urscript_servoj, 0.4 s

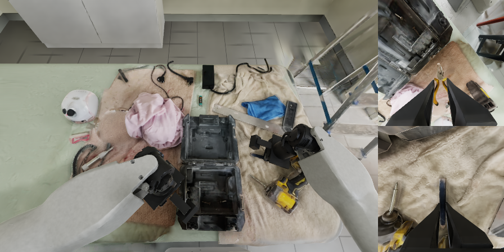R joints -14 -28 27 92 50 -42 85, 537 -184 13, 5 13 -99, 95 -30 1, 12. L joints 35 55 -60 -119 -33 13 89, 407 175 126, -3 0 -100, -73 69 2, 26. Camera 328 111 678, 46 -1 -89, 0 -100 1
servoj([-0.2530, -0.4862, 0.4762, 1.6031, 0.8791, -0.7411, 1.4892]) # right
rq_move(221) # right
servoj([0.6087, 0.9514, -1.0540, -2.0818, -0.5792, 0.2303, 1.5581]) # left
rq_move(181) # left

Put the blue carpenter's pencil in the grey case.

servoj([-0.2523, -0.4882, 0.4805, 1.6022, 0.8822, -0.7420, 1.4920]) # right
rq_move(237) # right
servoj([0.6924, 0.8525, -1.1597, -2.0501, -0.6233, 0.1073, 1.5476]) # left
rq_move(198) # left
